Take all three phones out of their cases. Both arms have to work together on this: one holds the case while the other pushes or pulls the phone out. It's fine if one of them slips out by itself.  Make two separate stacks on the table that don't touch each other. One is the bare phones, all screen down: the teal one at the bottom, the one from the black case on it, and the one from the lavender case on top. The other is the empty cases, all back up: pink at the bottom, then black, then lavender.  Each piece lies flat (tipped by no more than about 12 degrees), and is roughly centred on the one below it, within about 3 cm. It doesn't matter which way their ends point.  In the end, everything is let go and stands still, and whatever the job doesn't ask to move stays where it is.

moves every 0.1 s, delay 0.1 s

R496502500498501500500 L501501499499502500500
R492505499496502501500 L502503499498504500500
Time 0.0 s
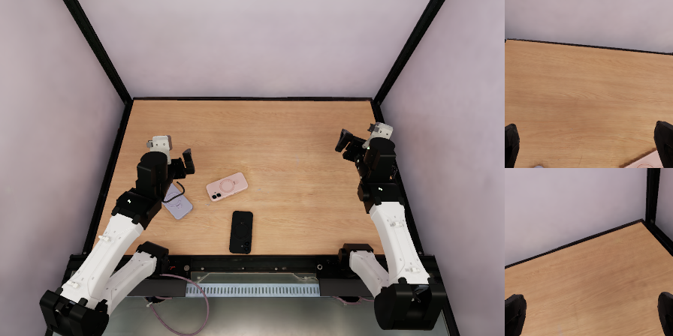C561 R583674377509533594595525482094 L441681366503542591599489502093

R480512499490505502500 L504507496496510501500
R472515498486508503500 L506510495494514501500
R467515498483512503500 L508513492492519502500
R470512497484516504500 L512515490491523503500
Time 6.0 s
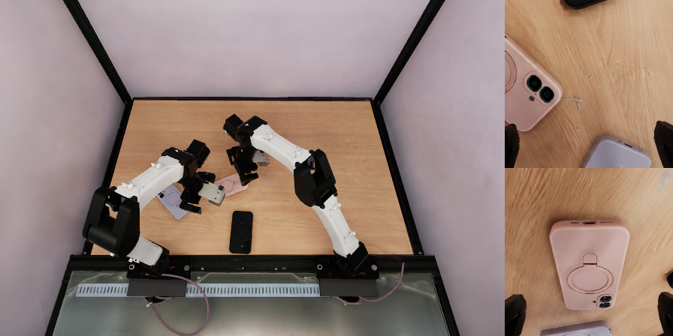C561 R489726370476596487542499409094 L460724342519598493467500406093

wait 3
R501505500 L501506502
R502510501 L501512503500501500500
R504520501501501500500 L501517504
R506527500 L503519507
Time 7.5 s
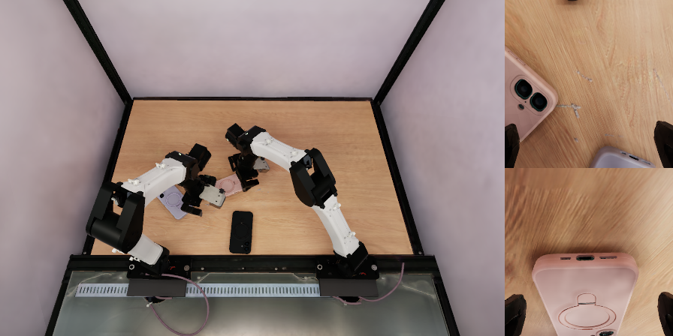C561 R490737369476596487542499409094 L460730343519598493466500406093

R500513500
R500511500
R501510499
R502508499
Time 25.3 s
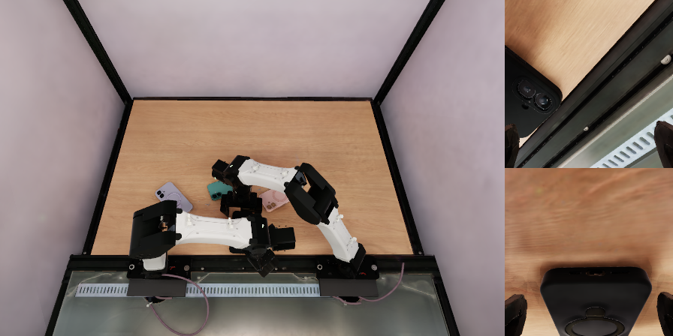C561 R492739335498596472600500495093 L504731297498600500566501425093

R503507497
R503507497
R503506497
R502504497
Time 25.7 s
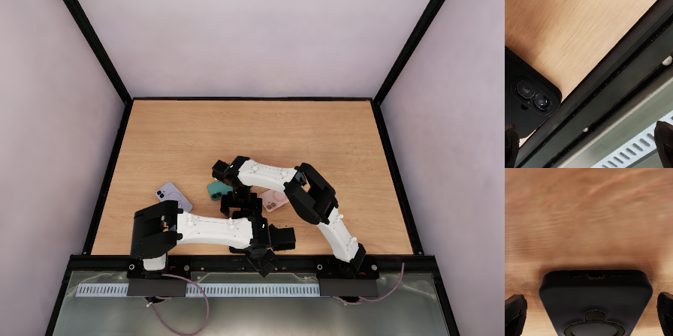C561 R493740334498596472600500495093 L504731297498600500567502426093

R501502499
hold
hold
hold
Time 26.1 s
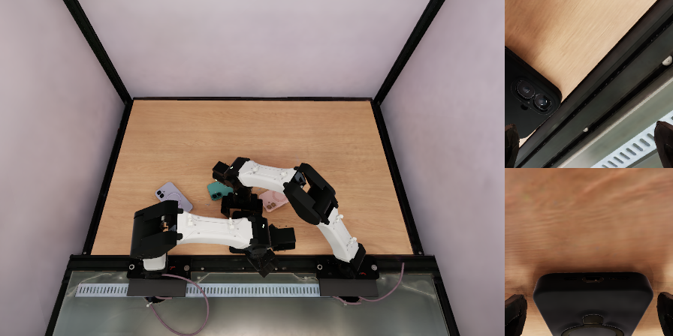C561 R493741334499596472600500495093 L504731297498600500567502426093

hold
R501500500500501500460 L501505503
R500500500500501500460 L503511505
R500500500500501500460 L504517507
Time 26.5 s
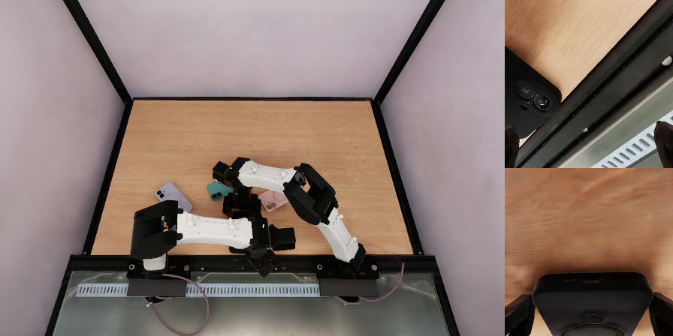C561 R493741334499596472600499494079 L504731297499600501567501426093

R499499500500500500460 L503522509
R499499500500500500460 L500521507
R499499500500500500460 L497518506
L494516504
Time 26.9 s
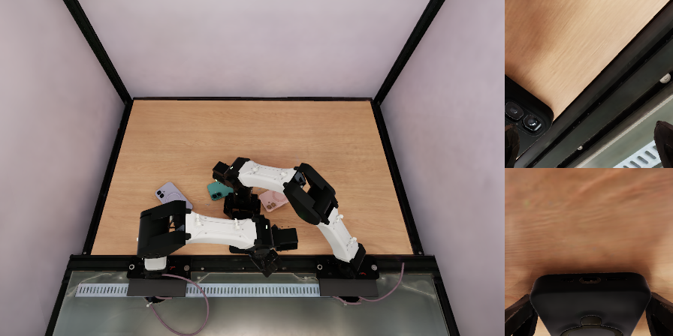C561 R493741334499596472600499494076 L507735298500600501567501426093

L493515504
L492516504500501503500
L492516503500501503500
L492516503500501503500
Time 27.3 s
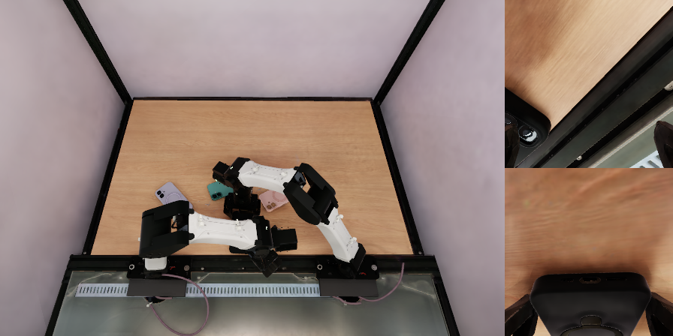C561 R493741334499596472600499494076 L507738298500600501567500426093

L491515502499501503500
R499498500502500500490 L490514501499501503500
R499496500503500500490 L490513501498501504500
R499492500506500500490 L490512501498501504500
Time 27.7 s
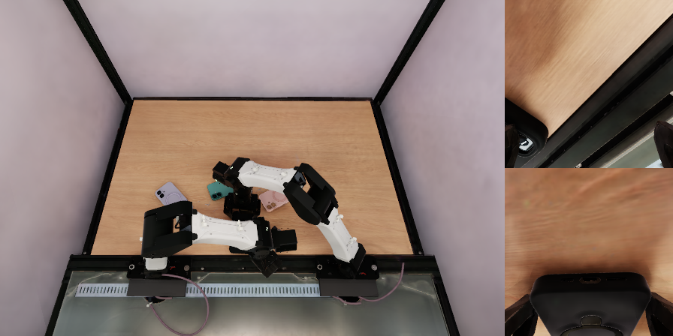C561 R493741334499596472600499494076 L507740298500600501567500425093

R500490499509500500490 L490513500498501504500
R499489499509501500490 L490513501498501504500
R500487499510501500490 L490513501498501504500
R499485499511501500490 L490513501498501504500
R500485498510501501490 L490513501498501503500
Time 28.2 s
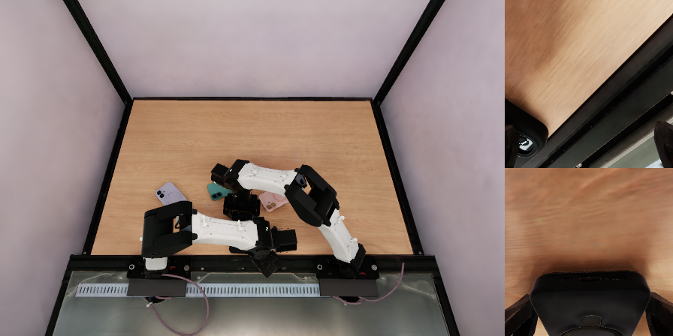C561 R493740334501597478600498494076 L507740298500600501567501425093

R500486498509501501490 L491512501498501503500
R499488498507501501490 L491512501499501503500
R499489499505501501490 L491512501499501503500
R499491499504500502490 L491512501499501503500
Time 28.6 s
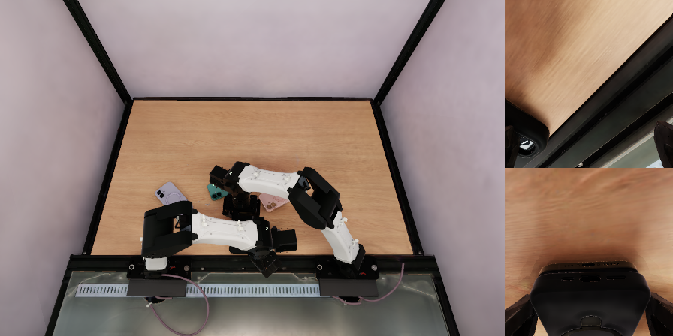C561 R493738334502599484600497494076 L507740298500600501566501425093

R499492499503500502490 L491512501499501503500
R499492499503500502490 L491512501499501503500
R499492499503500502490 L491512501499501503500
R499492499502500502490 L491512501498501503500
